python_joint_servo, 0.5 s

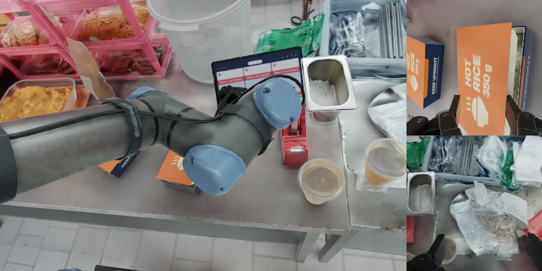R joints -73 -53 -112 -77 81 14, 367 -376 421, 49 -2 -87, -1 -100 2, 87. L joints -119 -95 -126 -61 129 -20, 350 150 103, 15 63 -77, -18 -74 -64, 50. Camera 44 -42 689, 49 25 -84, 13 -97 -21
right.servo_j([-1.278, -0.923, -1.950, -1.352, 1.412, 0.243])
right.gripper.move(0.087)
left.servo_j([-2.074, -1.655, -2.206, -1.066, 2.243, -0.349])
left.gripper.move(0.050)

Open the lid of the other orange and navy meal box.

left.servo_j([-1.843, -1.429, -2.214, -1.083, 2.081, -0.047])
